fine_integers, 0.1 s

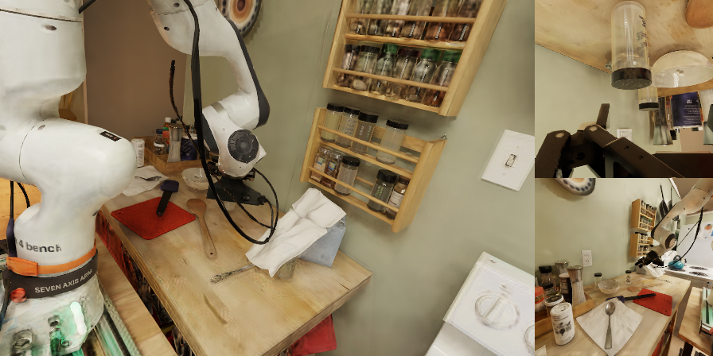R 483 149 149, 48 66 -58, -79 61 4, 88. Camera -83 -518 522, 69 62 -37, 71 -68 19
48273,14876,14917,-9714,20257,5493,8780

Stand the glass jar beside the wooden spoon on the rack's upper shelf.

50172,14105,12939,-9256,19260,5450,8780
